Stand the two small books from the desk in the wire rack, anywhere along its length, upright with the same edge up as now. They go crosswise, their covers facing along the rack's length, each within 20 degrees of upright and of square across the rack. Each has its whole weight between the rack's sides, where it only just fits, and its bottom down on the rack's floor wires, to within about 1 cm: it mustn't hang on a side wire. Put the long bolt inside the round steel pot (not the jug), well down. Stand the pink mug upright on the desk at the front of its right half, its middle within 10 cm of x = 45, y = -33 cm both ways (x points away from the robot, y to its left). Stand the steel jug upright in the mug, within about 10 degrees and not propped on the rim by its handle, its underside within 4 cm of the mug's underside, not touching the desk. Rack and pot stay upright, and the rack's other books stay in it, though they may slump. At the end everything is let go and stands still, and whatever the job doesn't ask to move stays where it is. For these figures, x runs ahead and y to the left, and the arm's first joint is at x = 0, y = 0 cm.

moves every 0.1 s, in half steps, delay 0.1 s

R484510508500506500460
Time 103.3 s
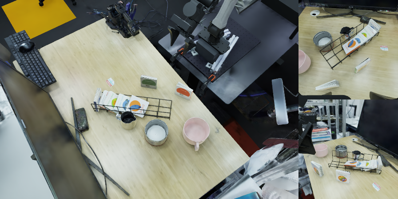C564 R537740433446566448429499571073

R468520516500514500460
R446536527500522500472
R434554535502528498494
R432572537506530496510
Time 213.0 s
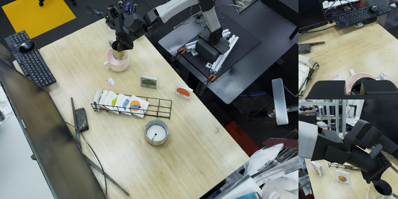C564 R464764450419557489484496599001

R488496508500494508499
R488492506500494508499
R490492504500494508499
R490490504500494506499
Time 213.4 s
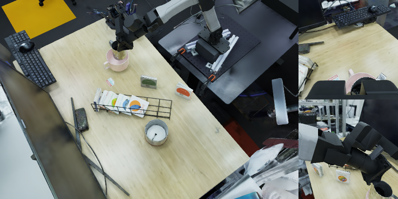C564 R464765450418557489484496599001

R490490504500494506499
R490490502500494506499
R490490504500494506499
R492490502500496506499
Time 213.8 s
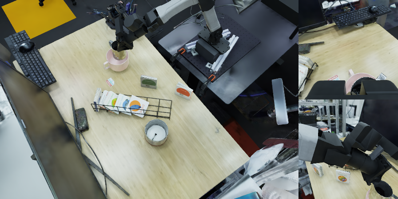C564 R464765451418556488483496599001

R494492502
R498494500
R500496498
hold
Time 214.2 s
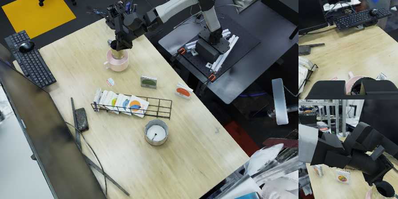C564 R463764451417555487482496598001

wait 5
R502502500
R504508500
R504512500
R504512500
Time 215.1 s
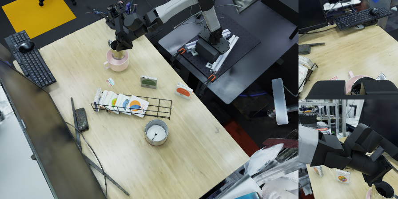C564 R463766451418555487482496598001

R502508500
R500504498
R500504498
R498504498
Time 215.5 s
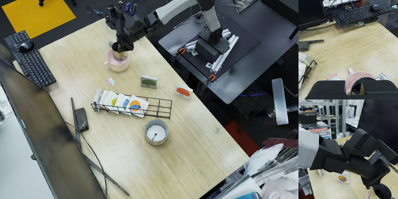C564 R464769451418556487482496598001

R498504498
R500506498
R500508498
R500508498
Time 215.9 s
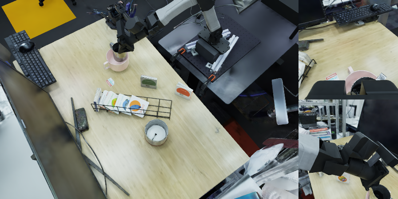C564 R465771451418556487482496598001

R498508498
R498508498
R498508498
R498514498
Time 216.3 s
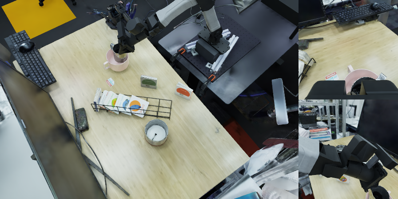C564 R465773452418555487482496598001

R498516498
R498516498
R498520498
R498522498
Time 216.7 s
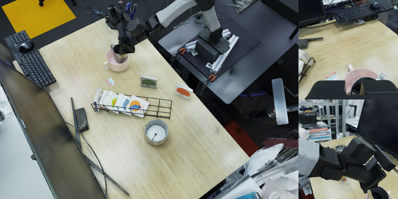C564 R465774452417554487482496598001

R498524498
R498526498
R498532498
R498534498
